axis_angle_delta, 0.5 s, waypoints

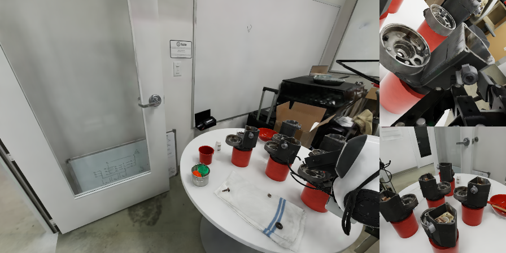R 323 40 217, 14 -91 -40, -69 -37 62, 22. Camera 333 716 607, 71 -53 -46, -59 -81 2

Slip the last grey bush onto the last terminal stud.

position: 0.4 -1.6 -0.5; rotation: -0.94 -0.30 -0.13 11.8; gripper: 0.0
